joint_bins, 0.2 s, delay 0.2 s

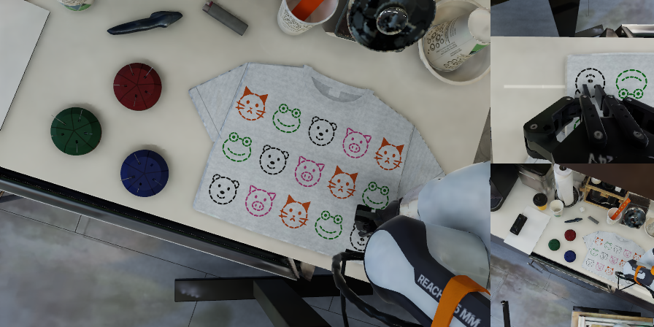R joints -19 10 9 -154 2 149 7, 329 -43 196, -27 9 -96, 33 95 0, 17. Camera 439 300 1010, 1 -15 -99, 1 -99 15

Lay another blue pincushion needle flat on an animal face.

133 111 138 128 133 115 132 49
